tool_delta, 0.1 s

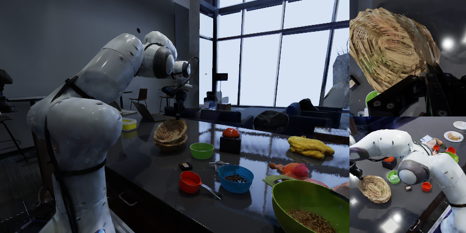R 15 223 1001, -14 94 -30, 39 33 86, 6. Camera 370, 0 21 98, 100 2 0

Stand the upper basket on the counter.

R500494490501498498494
